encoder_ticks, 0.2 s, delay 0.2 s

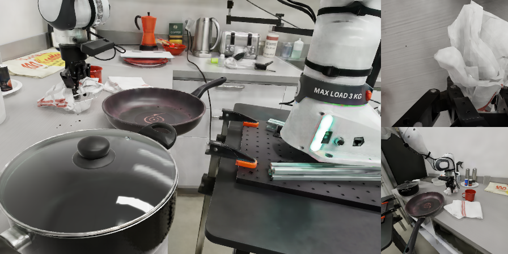R joints -7 54 -6 -84 4 137 -17, 687 -149 42, -3 -1 -100, -5 100 -1, 35. Camera 159 558 354, 18 -88 -45, -97 -24 7
1963,2664,1982,1096,2095,3606,1853,35

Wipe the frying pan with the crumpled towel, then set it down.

1945,2705,1992,1131,2108,3627,1853,1
